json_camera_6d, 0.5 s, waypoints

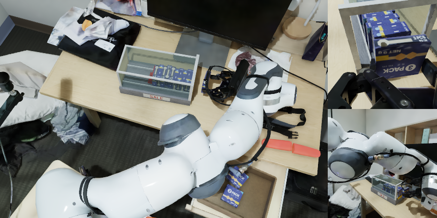R 182 -106 1176, -79 -18 59, 47 -79 39, 70. Camera 1122, 0 -43 -90
{"arm": {"position": [0.182, -0.106, 1.176], "rotation": [-0.401, -0.584, -0.706, 0.469, -0.793, 0.389], "gripper": 0.070}}

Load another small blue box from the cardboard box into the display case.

{"arm": {"position": [0.170, -0.119, 1.192], "rotation": [-0.363, -0.582, -0.727, 0.486, -0.784, 0.386], "gripper": 0.070}}
